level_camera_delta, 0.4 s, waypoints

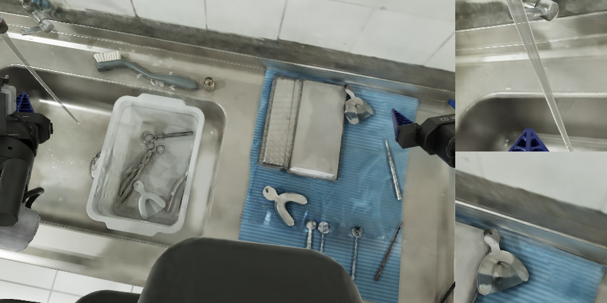R 346 619 263, -14 62 77, 98 0 18, 103. L -389 673 308, -16 41 90, 96 29 3, 0. Camera 935, 0 96 28, 100 0 0

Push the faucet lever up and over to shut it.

L510527566519461519500
